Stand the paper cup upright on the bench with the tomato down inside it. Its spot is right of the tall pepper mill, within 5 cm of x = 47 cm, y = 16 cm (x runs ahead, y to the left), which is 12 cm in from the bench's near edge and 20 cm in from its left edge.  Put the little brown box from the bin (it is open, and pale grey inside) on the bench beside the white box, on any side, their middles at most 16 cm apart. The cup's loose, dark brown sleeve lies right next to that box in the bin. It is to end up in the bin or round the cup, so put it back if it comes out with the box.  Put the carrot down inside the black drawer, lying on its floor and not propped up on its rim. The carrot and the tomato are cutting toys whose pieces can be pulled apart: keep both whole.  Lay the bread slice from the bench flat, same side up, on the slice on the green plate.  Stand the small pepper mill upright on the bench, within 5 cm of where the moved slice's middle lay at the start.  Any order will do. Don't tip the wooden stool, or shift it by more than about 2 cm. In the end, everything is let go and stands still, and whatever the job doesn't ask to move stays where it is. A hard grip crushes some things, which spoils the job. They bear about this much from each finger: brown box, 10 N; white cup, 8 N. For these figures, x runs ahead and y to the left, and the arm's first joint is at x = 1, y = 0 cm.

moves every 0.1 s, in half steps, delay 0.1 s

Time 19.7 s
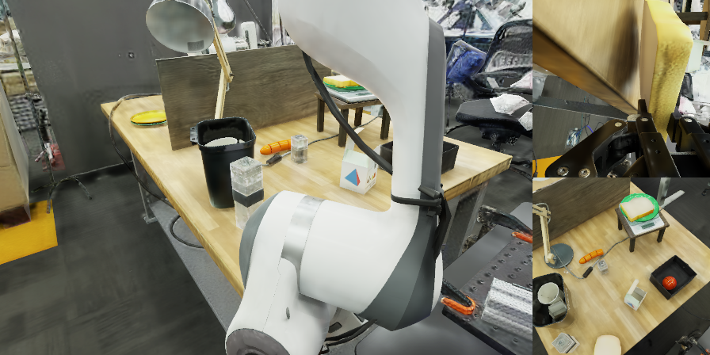C527 R529595371536531588514405527018e543463336

R511396495496504493482
R513426501498504492482
R515458503498504490490
R517482502500506490490
R516494500498506490490
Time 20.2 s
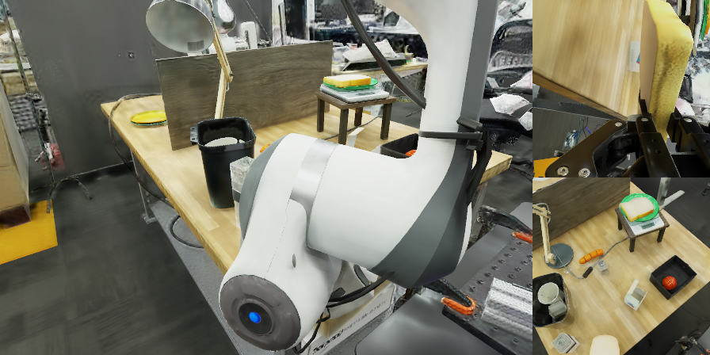C527 R528581371534532588516405528018e551452335

R512496499498506490490
R508494498498506492490
R502494500501504494490
R498496498
R493498497
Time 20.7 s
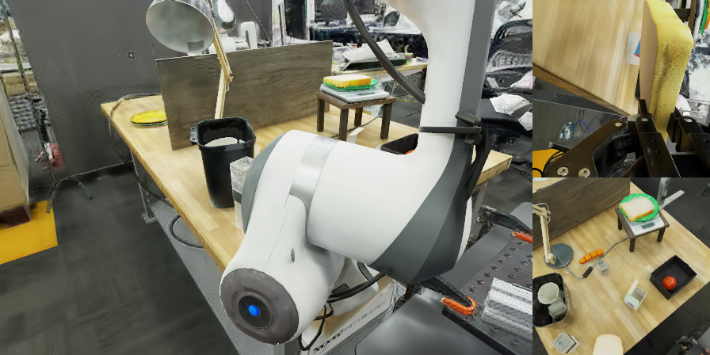C527 R531580371538532587513405529018e551452336

R495502497
R496504499
R498506500
R500506500
R500506500
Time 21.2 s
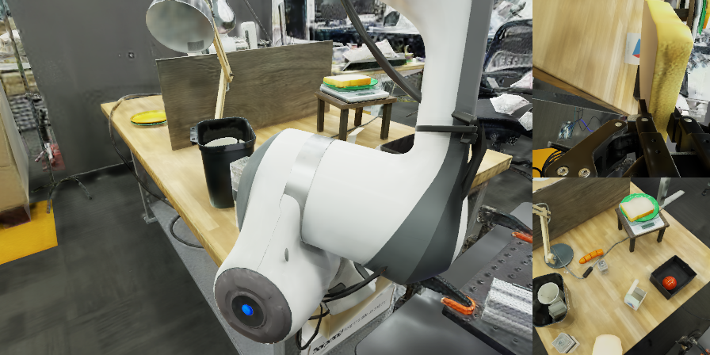C527 R530580370538531587513405529018e551452336

hold
hold
hold
hold
hold
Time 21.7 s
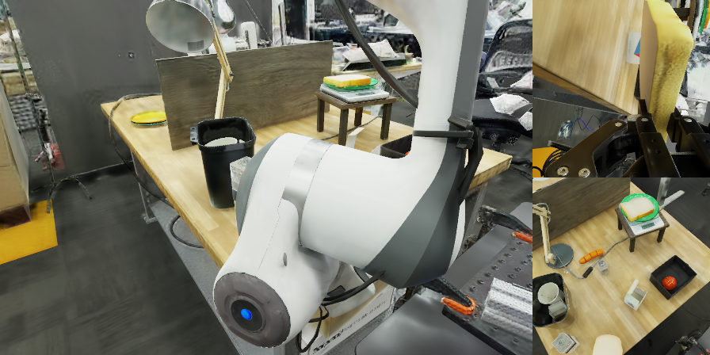C527 R530580370539531587512405529018e551452337

R503462514
R508428525
R513386540
R520356551
R531346571
R540348585
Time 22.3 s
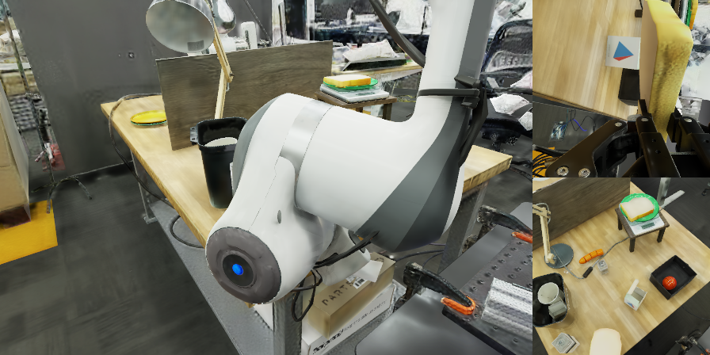C527 R529571375539529587512404526018e556447337

R549376608496500501490
R553406623496500501490
R550442638496500501490
R548466647
R546480647494498501490
